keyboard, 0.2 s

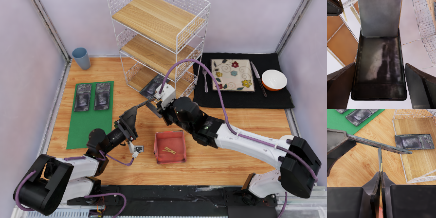R -33 743 440, -65 33 68, 70 -8 71, 2. L -134 786 448, 74 2 67, -30 91 30, 75. Camera 971, -2 86 51, 100 2 0

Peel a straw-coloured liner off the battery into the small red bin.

R> r1 x2 L> x40
